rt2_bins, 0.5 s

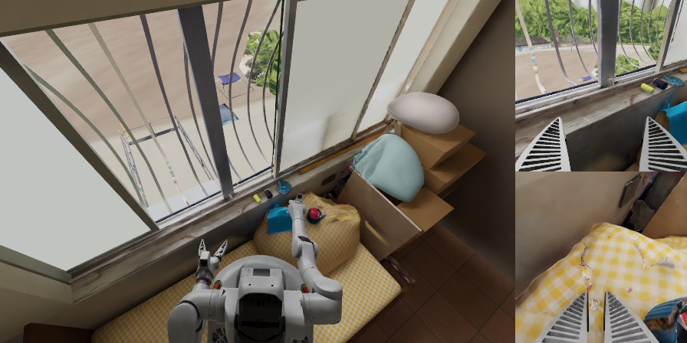R 712 -288 274, 47 -31 -83, -35 -93 15, 23. L 336 258 536, 92 1 -38, 1 -100 1, 119. Camera -104 -6 1675, 64 3 -77, 4 -100 -1

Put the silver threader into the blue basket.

0 129 128 128 128 128 128 204 128 128 128 128 128 128 2
